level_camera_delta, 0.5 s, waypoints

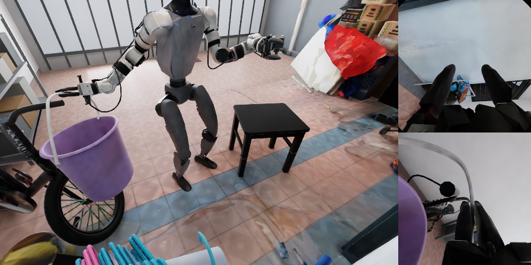R -543 332 664, -84 -11 -54, -13 -91 39, 8. L 310 196 763, 34 0 -94, -16 -99 -6, 50. Camera 1147, 0 62 78, 100 0 0

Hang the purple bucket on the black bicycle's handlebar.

R479515496500513490492 L500500500500500500501
